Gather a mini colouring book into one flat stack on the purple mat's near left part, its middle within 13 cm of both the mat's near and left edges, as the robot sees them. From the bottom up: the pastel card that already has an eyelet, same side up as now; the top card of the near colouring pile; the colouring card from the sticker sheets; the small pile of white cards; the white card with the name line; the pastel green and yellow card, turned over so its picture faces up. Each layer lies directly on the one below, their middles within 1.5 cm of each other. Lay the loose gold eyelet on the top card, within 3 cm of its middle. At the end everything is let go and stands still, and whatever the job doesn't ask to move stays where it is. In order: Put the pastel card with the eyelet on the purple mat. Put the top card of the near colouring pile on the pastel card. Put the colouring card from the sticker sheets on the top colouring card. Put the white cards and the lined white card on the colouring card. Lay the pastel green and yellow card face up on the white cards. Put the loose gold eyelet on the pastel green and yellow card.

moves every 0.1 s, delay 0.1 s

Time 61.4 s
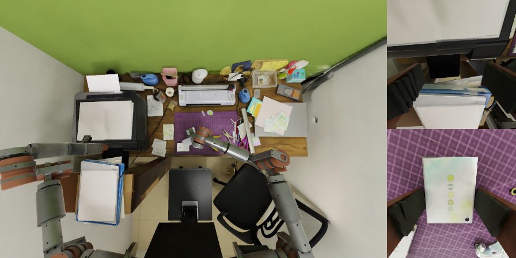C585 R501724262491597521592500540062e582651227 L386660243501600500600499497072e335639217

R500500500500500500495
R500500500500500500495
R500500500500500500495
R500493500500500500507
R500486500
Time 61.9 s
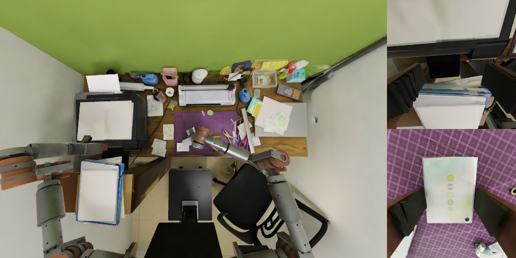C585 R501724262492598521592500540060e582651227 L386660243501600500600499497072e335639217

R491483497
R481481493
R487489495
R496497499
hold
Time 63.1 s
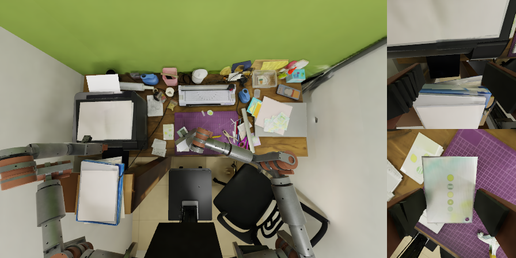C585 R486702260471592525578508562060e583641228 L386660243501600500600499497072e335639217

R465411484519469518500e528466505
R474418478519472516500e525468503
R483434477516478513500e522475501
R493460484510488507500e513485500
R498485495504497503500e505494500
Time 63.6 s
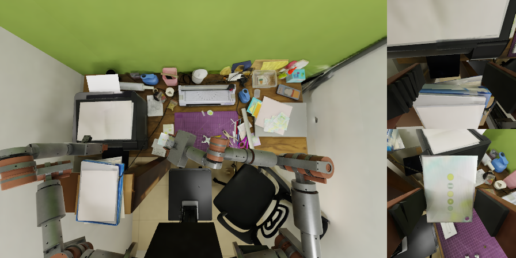C585 R470661250432569525535501594060e595626231 L386660243501600500600499497072e335639217

R500498500
hold
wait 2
L502500500500501500500e500500500
L506501500499504498500e501499501
L512502500497508496500e501499501
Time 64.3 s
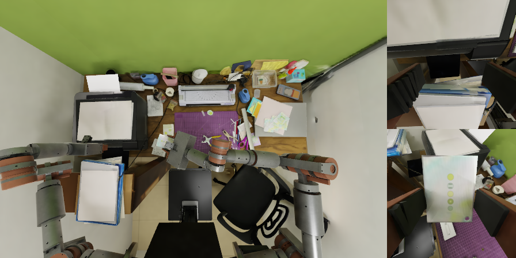C585 R470659249430567525534499594060e597625231 L386661243502600500600498496072e335639217

L518503499496511494500e503497502
L524503499496514492500e503497503
L528502499496517491500e504496503
L532501498496518489500e505495504
L535501498496519487500e505495504
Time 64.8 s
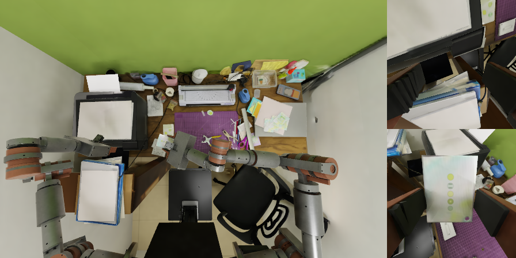C585 R470659249430567525534499594060e597625231 L399662243516598490594482470072e337637218

L537500499497520486500e506495504
L539497499498520484500e506494504
L539495499499519483500e506494504
L540494501500518482500e507494504
L540492503501517481500e507493505
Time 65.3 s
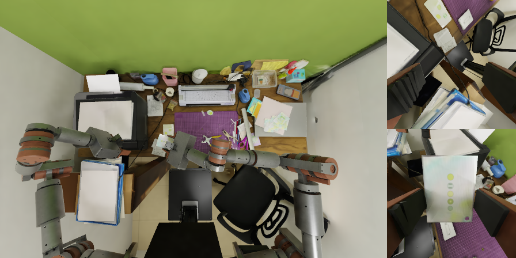C585 R470659249430567525534499594060e597625231 L419661242536591478569458441072e339635220

L538491506503515481500e507493504
L536490508504513482500e507493504
L534489509505511482500e507493504
L532489511506509483500e506494503
L528489512506507485500e507494504
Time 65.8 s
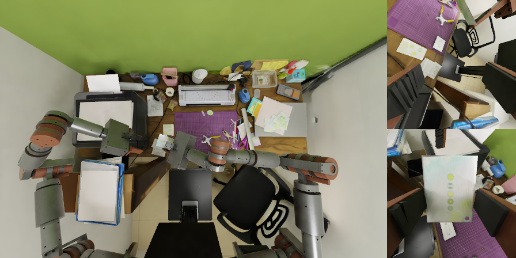C585 R470659249430567525534499594060e597625231 L442655247562573470527445421072e343631222

L525489513506506486500e506494503
L521491514506504488500e505495502
L517492512506502490500e503496502
L513494510505502492500e503497501
L509496508503501494500e503497501
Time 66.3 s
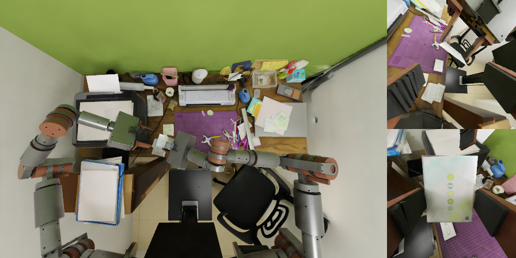C585 R470659249430567525534499594060e597625231 L454650254575560472507451413072e346628224

L505498505502501497500e501498501
L501499502e501499501
hold
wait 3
R486490508
R472481516
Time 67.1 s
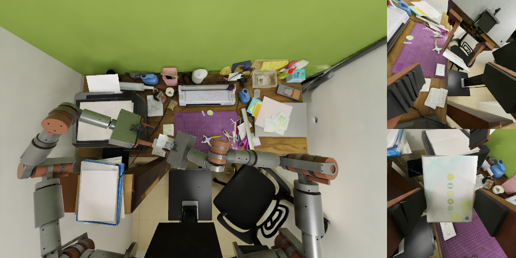C585 R469659251431568526534499594060e596625231 L456649256577558473504453412072e347627224

R478484511
R488492505
R495496501
hold
hold
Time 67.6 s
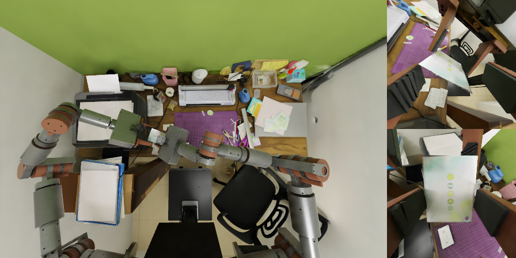C585 R462654255431567526535499594060e587623230 L456649256577558473504453412072e347627224

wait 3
L500500500501501499500e499500500
L500500500506504498500e499500500
L500500500511507496500e499500500
L500500499514511495500e500500500
L500501500516513494500e501500500
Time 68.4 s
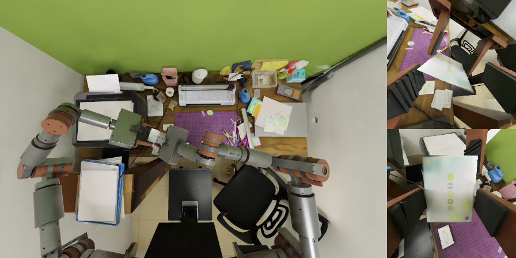C585 R462654255431567526534499594060e587623230 L456649256577558473494464407072e347627224

L500500500517513493500e500500500
L500500500517512494500e499501500
L500500500515511495500e500500500
L500500500511509496500e500500500
L500500500507505497500e500500500
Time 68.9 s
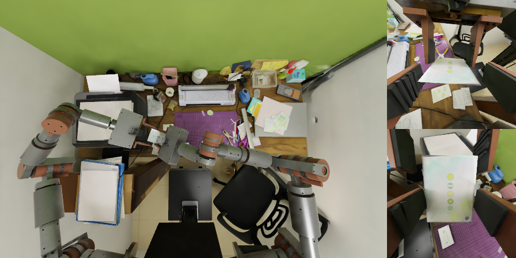C585 R462654255431567526534499594060e587623230 L456649256577558473470495405072e347627224

L500500500503502499500e499500499
hold
hold
hold
hold
L500500500500500499495
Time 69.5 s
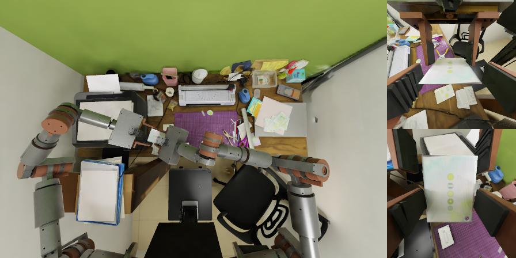C585 R462654255431567526534499594060e587623230 L456649256577558473467499406072e347627224

L500500500500500500495
L500500500500500500494
L501500500500500500494
L500501500500500500494
L500500500500500500494
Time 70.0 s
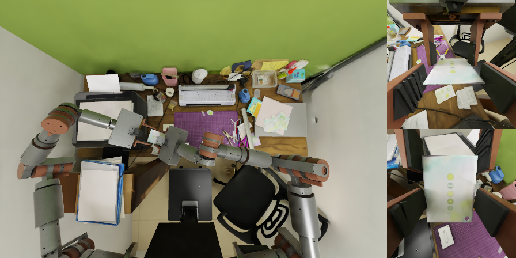C585 R462653255431567525533499594060e587623230 L456649256577558473467500406063e347627224

L500500500500500500494
L500500500500500500495
L500500500500500500495
L500500500500500500507
hold
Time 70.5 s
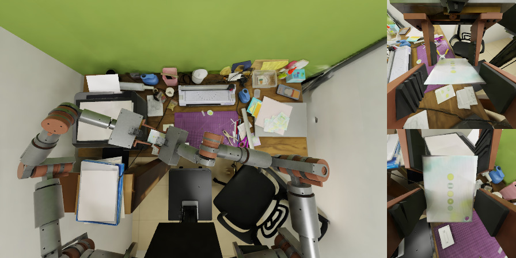C585 R462654254431567525533499594060e587623230 L456649256577558473467500406061e347627224

hold
hold
R500500500500500500514
R500500500500500500512
hold
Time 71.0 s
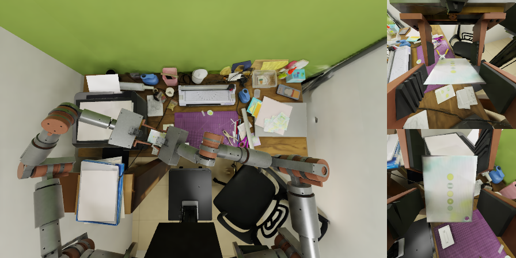C585 R462654254431567525533499594069e587623230 L456649256577558473467500406061e347627224

hold
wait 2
L500500500483487506500
R500500499 L500500500465474512500
L500500500462472514500e500499500
L500500500463472514500e501504501
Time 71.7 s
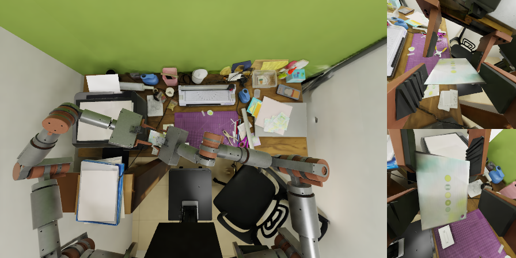C585 R462653255431567525534499594072e587623230 L456649256577558473494463407061e346625224

L500500500463472513500
R499500499 L500500500463473513500
L500500500463473514500e502504501
R500500499 L500500500463472514500e501505501
L500500500463472513500
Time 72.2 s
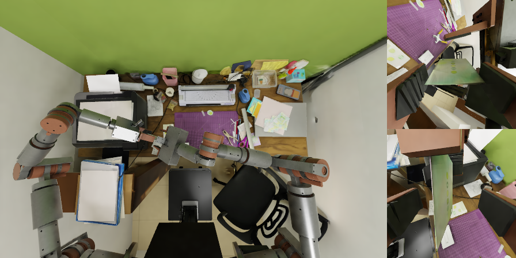C585 R462653255431567525534499594072e587623230 L456648256577558473546420460061e346625224

R500500499 L500500500463472513500
L499500500463472514500e502504501
L500500500462473514500e502505501
R500499499 L501500500463473513500
L500500500463472514500
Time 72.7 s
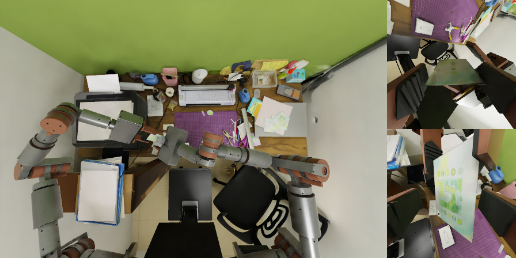C585 R462653254431567526534499594072e587623230 L456649256577558473561446558061e346626224

L499500500462472514500e500504500
L500500500463472513500
L501500500481485507500
L500501500498498501500e501504501
Le501505501
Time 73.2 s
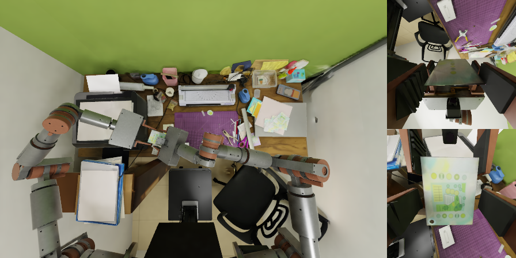C585 R462653254431567526534499594072e587622230 L456649256577558473533500595061e346625223

hold
hold
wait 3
R500500500500500500495
R500500500500500500495
R500500500500500500495
